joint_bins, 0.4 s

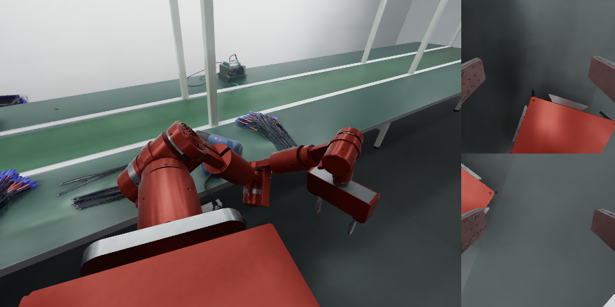R joints 166 -53 -112 -107 81 149 15, 369 -414 76, 13 -6 -99, 61 -78 13, 94. L joints -128 -71 131 -118 -36 123 -75, 487 355 -10, 20 1 -98, 35 -94 6, 94. Torso joints 483. Base. Head 72 34. Camera 68 56 528, 25 77 -58, 95 -31 0

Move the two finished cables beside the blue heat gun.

128 128 128 128 128 128 128 255 130 130 125 129 132 126 123 255 146 128 128 128 128 128
